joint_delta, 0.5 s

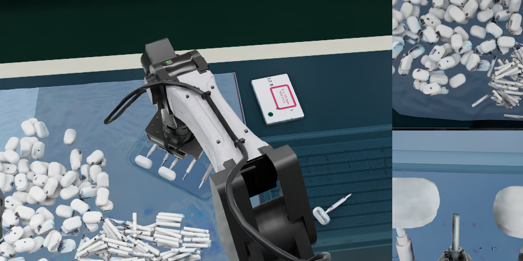R joints 18 145 126 -68 0 51, 476 -23 16, 5 2 -100, -55 -83 -4, 5. L joints 13 78 99 -85 6 11, 274 229 312, 45 0 -90, 0 -100 1, 94. Camera 55 -13 805, 51 -5 -86, -9 -100 0

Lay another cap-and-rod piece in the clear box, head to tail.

R500505511490499500515
